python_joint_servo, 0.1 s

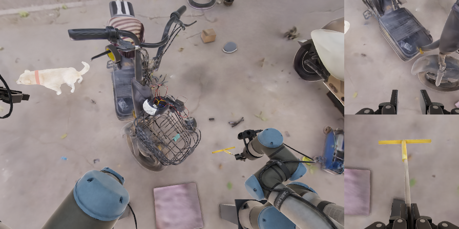R joints -56 -68 -148 -56 92 20, 276 -346 540, -3 -1 -100, 24 -97 0, 8. L joints -31 -71 -91 -103 65 80, 394 560 942, 42 -17 -89, -37 -93 0, 32. Camera 77 21 1467, 43 1 -90, 2 -100 0
right.servo_j([-0.978, -1.192, -2.586, -0.979, 1.602, 0.350])
right.gripper.move(0.008)
left.servo_j([-0.533, -1.243, -1.582, -1.800, 1.133, 1.393])
left.gripper.move(0.032)

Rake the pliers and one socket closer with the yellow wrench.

right.servo_j([-0.774, -0.936, -2.572, -1.248, 1.612, 0.485])
right.gripper.move(0.000)
left.gripper.move(0.031)
